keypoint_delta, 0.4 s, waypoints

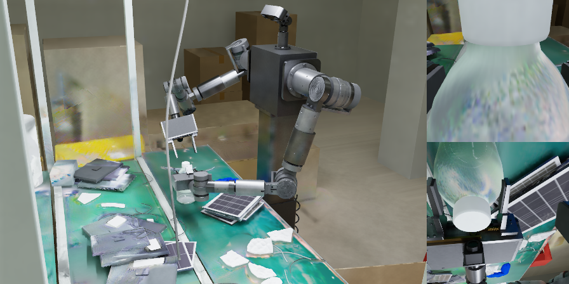R -121 735 1879, 28 89 -37, 93 -15 34, 80. L -121 809 1834, -26 8 96, 97 -1 26, 70. Camera 944, 0 34 94, 100 0 0

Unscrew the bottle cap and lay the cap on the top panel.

R521470448448520588471528531 L500503500462502489541501510
